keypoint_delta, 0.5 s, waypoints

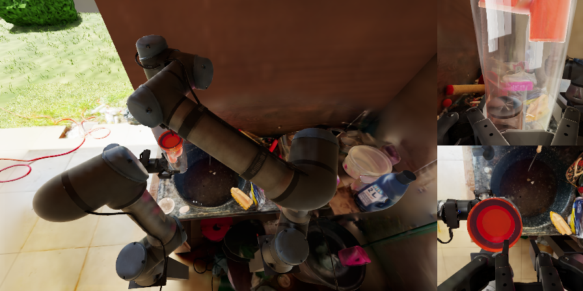R -168 484 456, 0 100 0, 100 0 8, 30. L -205 737 469, 100 0 7, 7 0 -100, 80. Camera 972, -1 78 62, 100 2 0

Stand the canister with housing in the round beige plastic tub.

R498558512513501506504498505 L500500500497500540503499460
